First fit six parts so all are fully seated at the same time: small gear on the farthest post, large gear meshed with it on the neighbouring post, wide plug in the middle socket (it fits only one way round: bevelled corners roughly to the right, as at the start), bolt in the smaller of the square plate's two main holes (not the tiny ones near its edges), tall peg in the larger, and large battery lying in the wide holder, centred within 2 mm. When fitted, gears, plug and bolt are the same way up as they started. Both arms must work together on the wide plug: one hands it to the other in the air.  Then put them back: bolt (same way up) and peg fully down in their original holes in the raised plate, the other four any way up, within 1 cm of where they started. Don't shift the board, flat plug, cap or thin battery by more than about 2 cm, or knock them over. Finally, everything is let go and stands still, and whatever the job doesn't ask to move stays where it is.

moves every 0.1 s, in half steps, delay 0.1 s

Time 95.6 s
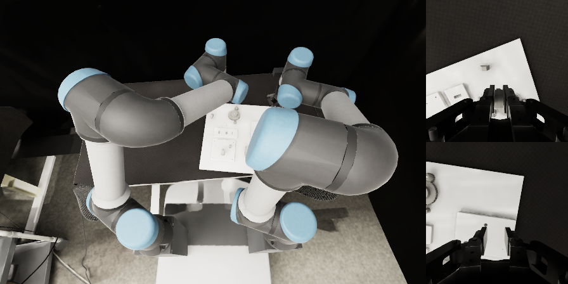C562 R567700400499600508600500504025 L499707417500600500544500590012

R501496504
hold
hold
hold
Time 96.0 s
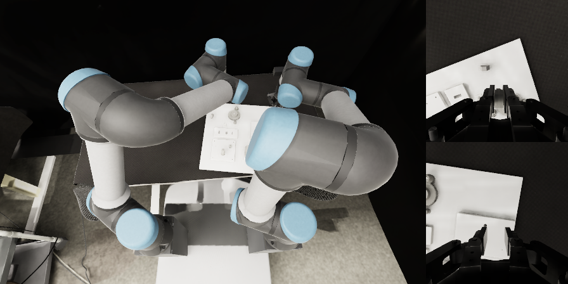C562 R567699401500600508600500504025 L499707417500600500544500590012

hold
L502500496500504500490
L505506491500512500490
L511514481500524500490
L516520472500538500490
L520524461500548500490
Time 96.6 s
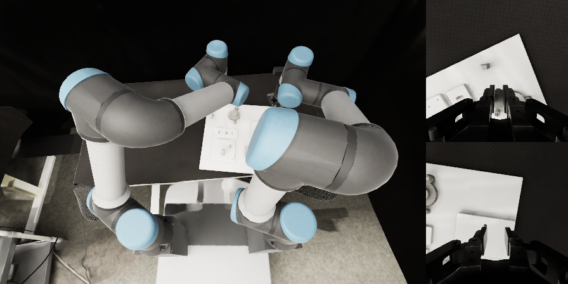C562 R567699401500600508600500504025 L501709415500600500553500585012

L523528454500558500490
L523532449500562500490
L522532447500568500490
L522532444500570500490
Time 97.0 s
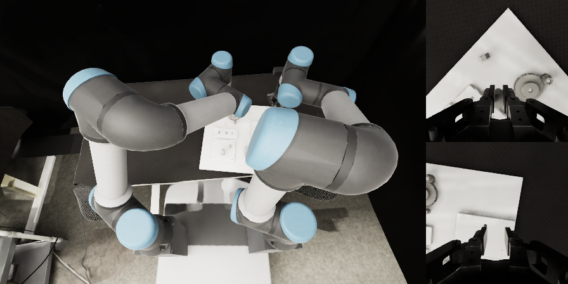C562 R567699401500600508600500504025 L506716406500600500583500556011

L520530444500570500490
L518530445500566500490
L513528449500562500490
L511524453500556500490
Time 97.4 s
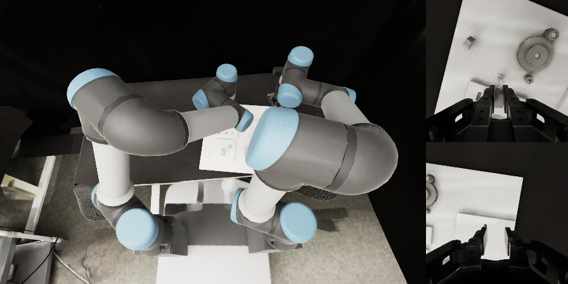C562 R567699401500600508600500504025 L510722396500600500599500516011

L508518461500546500490
L505512471500534500490
L501506482500520500490
L500502490500510500490
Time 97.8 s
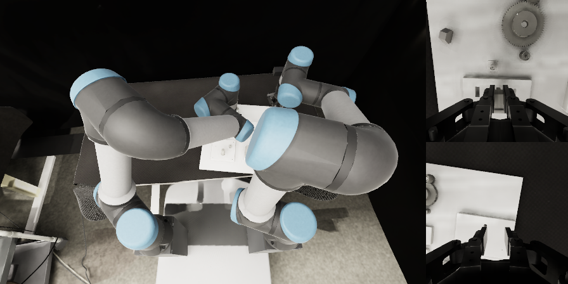C562 R567699401500600508600500504025 L511725391500600499600500493012

L499498496
L499498498
L496498498
L496498498
